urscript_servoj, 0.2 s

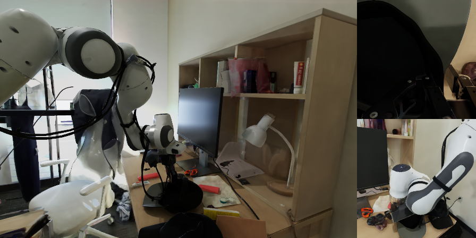R joints -4 43 20 -106 -38 151 59, 638 174 48, 15 -4 -99, 25 97 0, 26. Camera 225 -489 483, 55 82 -15, 83 -55 2
servoj([-0.0719, 0.7534, 0.3502, -1.8445, -0.6708, 2.6335, 1.0262])
rq_move(180)

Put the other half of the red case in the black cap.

servoj([-0.0883, 0.7294, 0.3668, -1.8625, -0.6635, 2.6296, 1.0118])
rq_move(179)
